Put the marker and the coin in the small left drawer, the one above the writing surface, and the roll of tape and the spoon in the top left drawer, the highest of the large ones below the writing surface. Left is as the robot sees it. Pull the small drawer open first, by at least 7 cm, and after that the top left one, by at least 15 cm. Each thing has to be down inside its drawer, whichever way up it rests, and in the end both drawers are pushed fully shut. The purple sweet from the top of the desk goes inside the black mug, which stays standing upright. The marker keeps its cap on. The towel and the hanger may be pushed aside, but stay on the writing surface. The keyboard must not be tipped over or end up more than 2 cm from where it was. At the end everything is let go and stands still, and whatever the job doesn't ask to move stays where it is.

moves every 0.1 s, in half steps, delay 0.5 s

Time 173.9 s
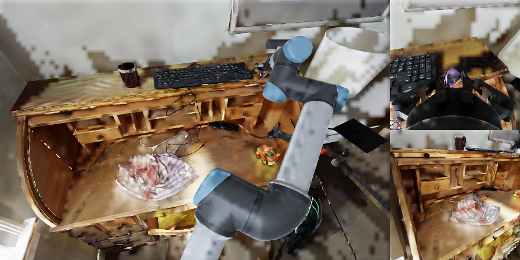C547 R581608440504567574600500494036

R499470482
R499464480
R501464478
R501464478
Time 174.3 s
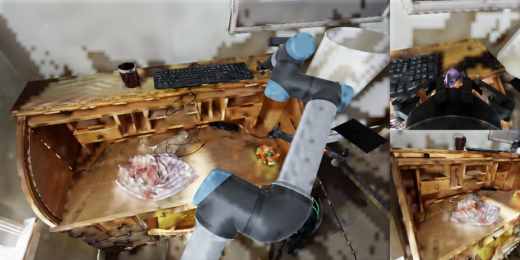C547 R581605438504567574600500494036

R499464478
R499474486
R500484492
R502490496
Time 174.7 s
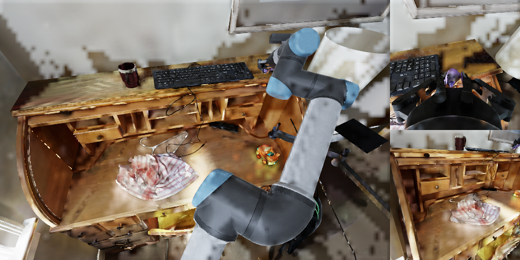C547 R581600435504567574600500494036

R502494496
R502494496
R500496498
R500494498
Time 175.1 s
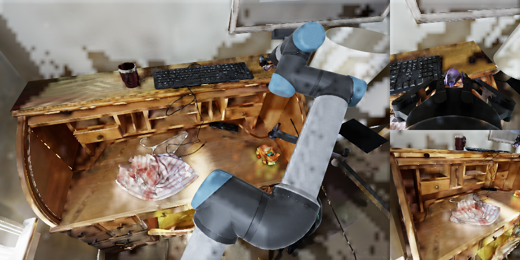C547 R581597433504567574600500494036

R500494500
hold
hold
R500506500
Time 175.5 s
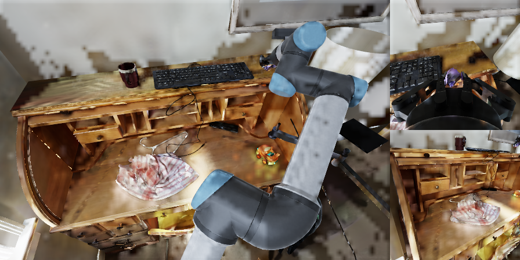C547 R581596432504567574600500494036

hold
hold
hold
hold
